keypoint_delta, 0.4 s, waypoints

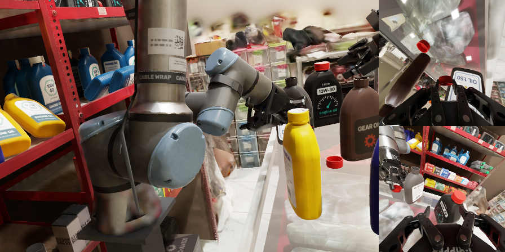R 442 195 1037, -80 49 36, 21 -33 92, 82. L 266 292 869, 68 67 29, -63 34 70, 39. Camera 380, -4 28 96, 99 16 0

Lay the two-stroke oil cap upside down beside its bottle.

R517524516494486494502514490 L503533486500483518480513530
